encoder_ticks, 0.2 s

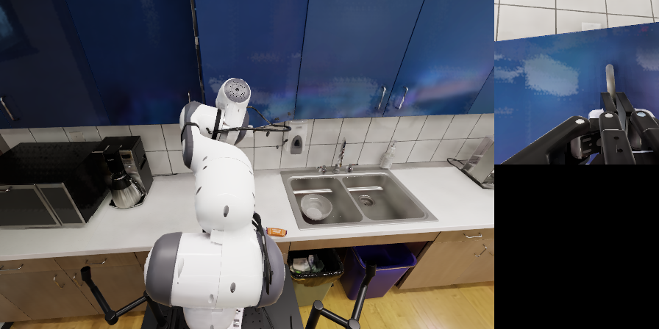R joints 8 -51 -14 -143 6 146 -23, 464 -48 845, 81 15 -57, -18 98 1, 7. Camera -404 -76 1219, 82 -7 -57, -8 -100 0
2136,1465,1887,418,2120,3713,1791,7

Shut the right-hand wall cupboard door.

2114,1573,1941,479,2113,3767,1860,0
